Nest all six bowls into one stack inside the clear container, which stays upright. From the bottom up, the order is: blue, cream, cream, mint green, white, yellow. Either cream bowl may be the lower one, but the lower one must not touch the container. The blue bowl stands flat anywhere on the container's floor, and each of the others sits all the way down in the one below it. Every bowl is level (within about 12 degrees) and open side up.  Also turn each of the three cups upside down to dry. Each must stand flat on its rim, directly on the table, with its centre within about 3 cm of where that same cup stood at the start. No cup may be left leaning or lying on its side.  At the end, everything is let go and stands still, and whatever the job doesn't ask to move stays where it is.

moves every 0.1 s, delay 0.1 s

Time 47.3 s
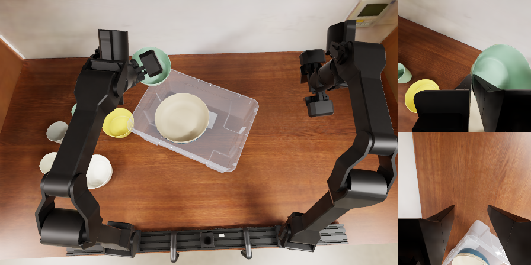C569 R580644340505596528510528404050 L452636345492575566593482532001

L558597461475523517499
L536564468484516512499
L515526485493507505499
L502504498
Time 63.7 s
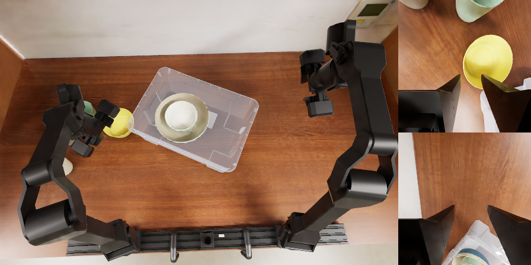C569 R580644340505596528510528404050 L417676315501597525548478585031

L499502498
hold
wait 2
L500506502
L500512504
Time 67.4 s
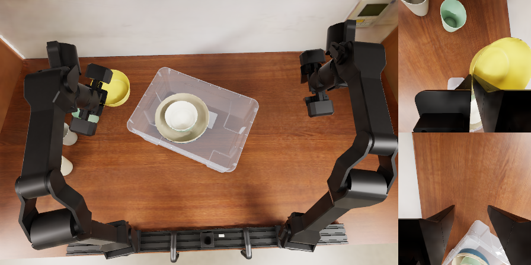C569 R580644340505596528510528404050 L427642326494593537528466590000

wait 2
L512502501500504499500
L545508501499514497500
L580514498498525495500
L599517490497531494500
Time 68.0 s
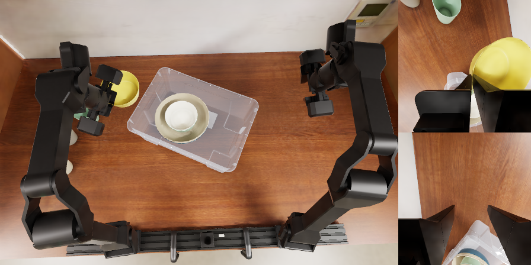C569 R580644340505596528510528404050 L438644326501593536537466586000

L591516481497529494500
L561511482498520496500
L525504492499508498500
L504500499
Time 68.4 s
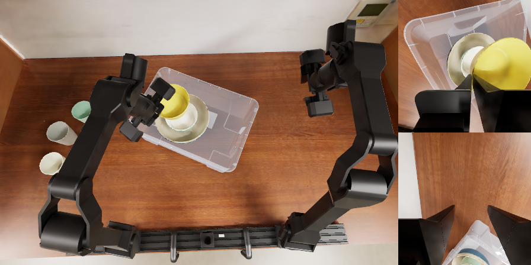C569 R580644340505596528510528404050 L468649320519594529562465571000

hold
hold
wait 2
L507519503498499503500
L518554508494495508500
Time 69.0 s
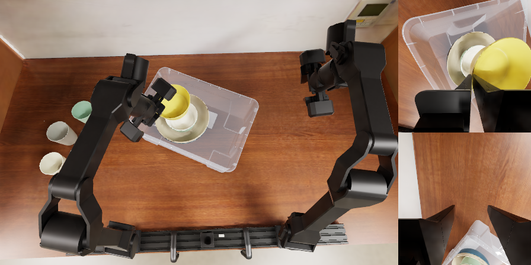C569 R580644340505596528510528404050 L468650320519594529562466571000

L521565505492494510500
L511537502496496506500
L502508500
hold
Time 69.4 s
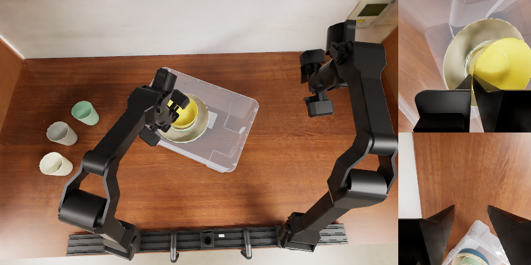C569 R580644340505596528510528404050 L474668321507597523561477576000

hold
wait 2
L500505501
L500510501
L500512500
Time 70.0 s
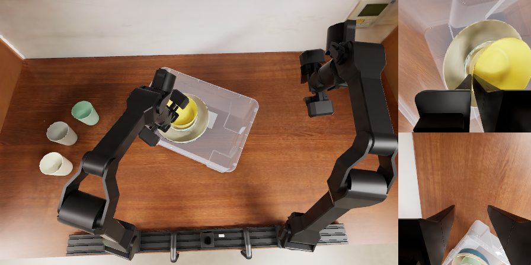C569 R580644340505596528510528404050 L474668321507597524561477576000

L500508500
L500503500500500499520
L500500500499500499520
L500500500499500500517
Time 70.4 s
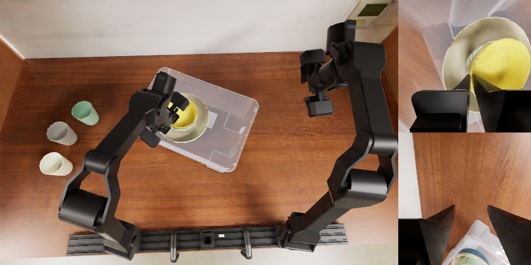C569 R580644340505596528510528404050 L474671321508597524561477576013

hold
hold
hold
hold
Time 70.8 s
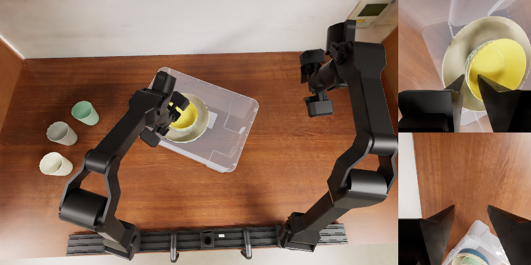C569 R580644340505596528510528404050 L474671321508597523561477576019

hold
L500495500500500500540
L499488500500500500540
L500484499500500500540
L500484500501500500532
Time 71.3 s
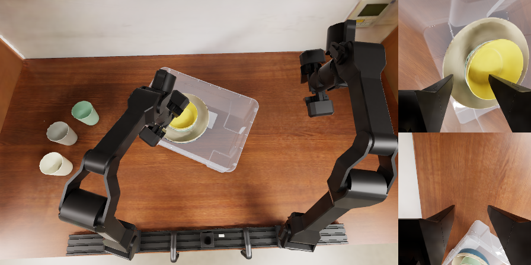C569 R580644340505596528510528404050 L474668321508597523561477576061

L500484500501500500518
L500484500500500500505
L500486499
L500492499
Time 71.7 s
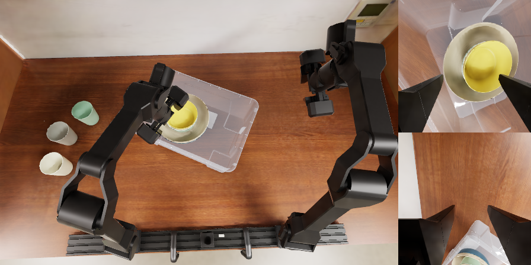C569 R580644340505596528510528404050 L474662321508597523561477576086

hold
hold
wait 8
L477490504505498503500
L428467506515492510500
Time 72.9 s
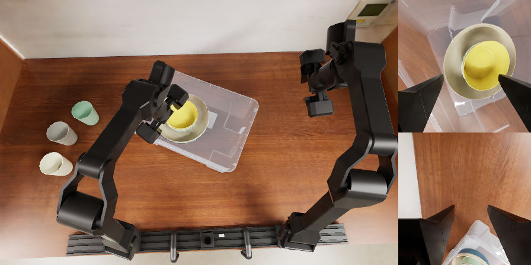C569 R580644340505596528510528404050 L473661321507597524560477576085

L388449499522486517500
L403456491518487517500
L456480492508494508500
L492496498
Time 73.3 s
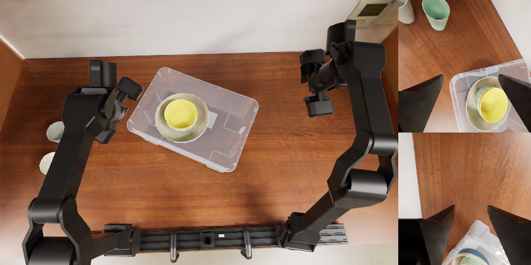C569 R580644340505596528510528404050 L439646321485588545555470578085

hold
hold
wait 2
L492503499500499502500
L471511496500496505500
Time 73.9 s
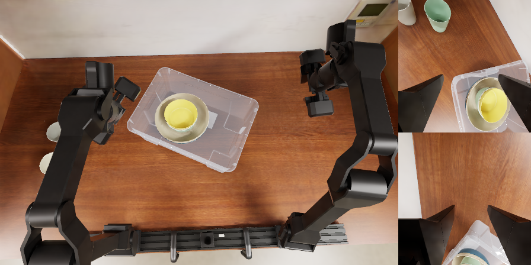C569 R580644340505596528510528404050 L438645321485588545555469578085

L444522489498492509500
L422531478496489512500
L412537464494486514500
L412538450493485514500
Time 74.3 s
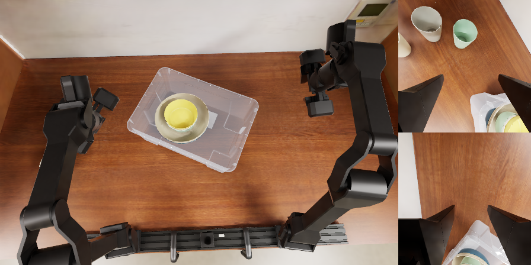C569 R580644340505596528510528404050 L415655315469586540548478585085

L421536440491485513500
L437533438491487511500
L456526447492490508500
L476516466495494504500
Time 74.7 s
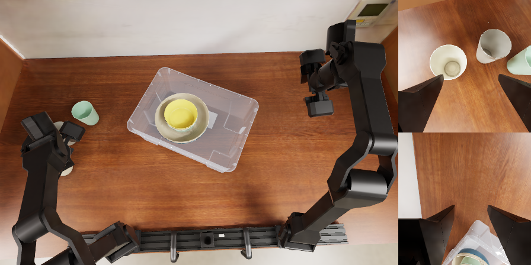C569 R580644340505596528510528404050 L386669292449583522533495594085

L491506485497497502500
L499501497
hold
hold
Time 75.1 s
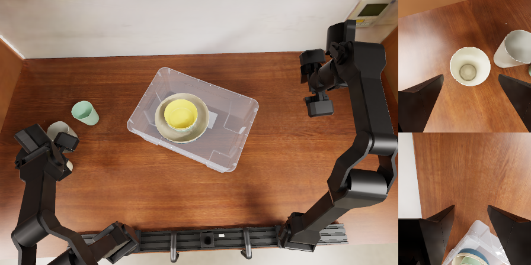C569 R580644340505596528510528404050 L382671286446582517530500595085

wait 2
L497506501
L493510502
L491513502
L492513502
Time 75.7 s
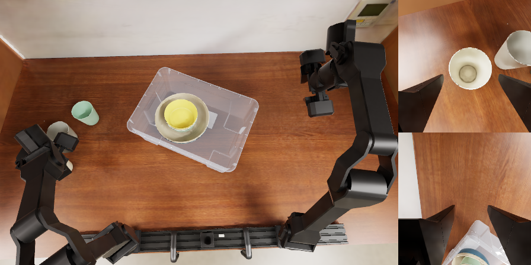C569 R580644340505596528510528404050 L380673286445582517529499596085

L492512502
L492513502
L492513502
L493512503
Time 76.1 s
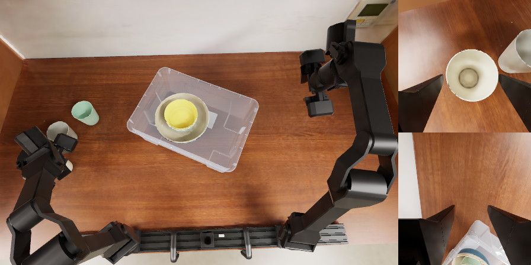C569 R580644340505596528510528404050 L377678287445582517529499596085

L496506502500500500475
L499502500500500500475
L500500500500501500487
L500501500500501500491
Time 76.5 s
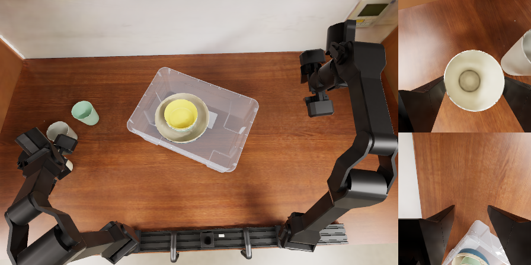C569 R580644340505596528510528404050 L376681288446582517529499596070

L500501500500500500491
L501501500500500500491
L501495500
L501489499
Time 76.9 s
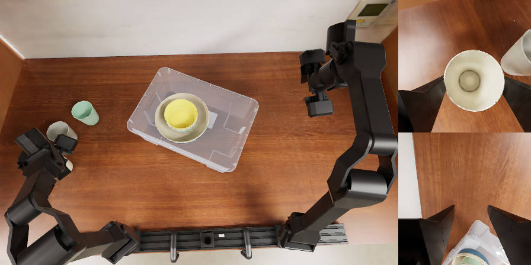C569 R580644340505596528510528404050 L376681288446582518530499595070

L499483500
L499483500
L499488501
L500489500
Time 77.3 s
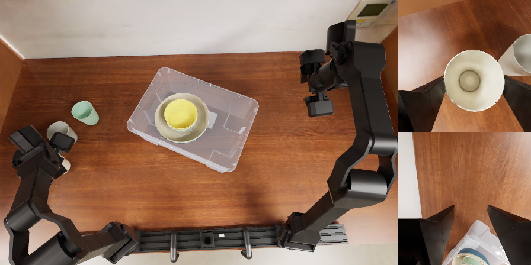C569 R580644340505596528510528404050 L376675288446582518530500595070

L500487501
L500484501
L500483501
L500488500
